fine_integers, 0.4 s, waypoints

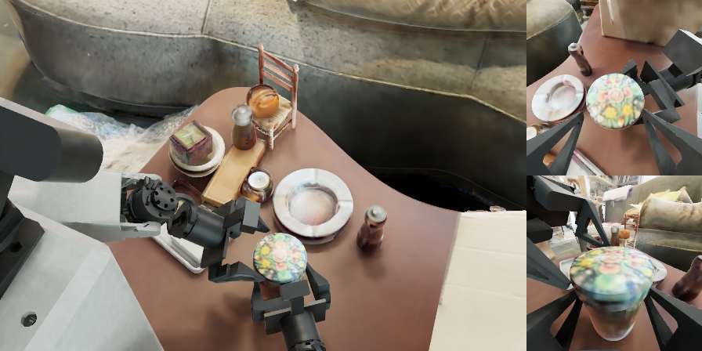R 410 -95 104, 76 63 -14, 64 -77 0, 87. L 411 -55 150, 24 -74 -62, -95 -31 0, 89. Camera 21 -259 1095, 48 24 -85, 42 -91 -2
41034,-9501,10409,-19623,-7019,-17033,8658,41129,-5520,14977,19767,-14384,9487,8893

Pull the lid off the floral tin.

41115,-9629,10381,-19672,-6979,-17066,4630,41389,-6923,14698,19703,-14414,9537,8681
